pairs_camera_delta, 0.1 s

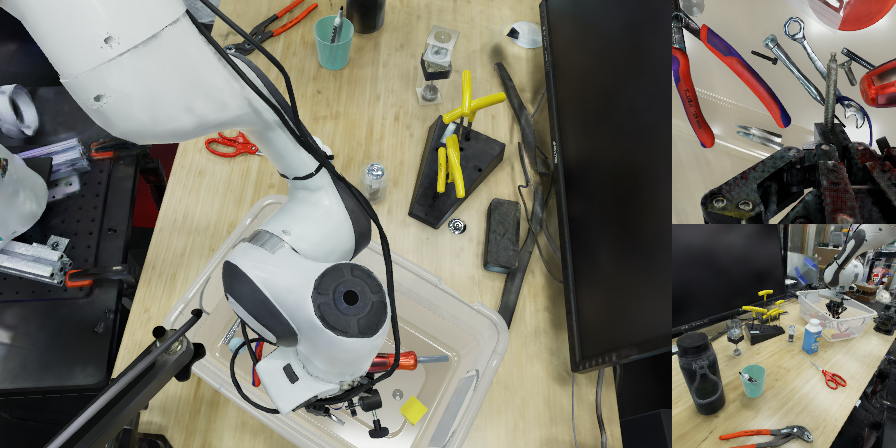R -20 236 764, -10 49 87, 97 24 -3, 7. Camera 815, 0 -45 -89

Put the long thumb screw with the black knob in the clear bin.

rotation rx=-0.1 ry=+0.0 rz=+0.1 grip=+21
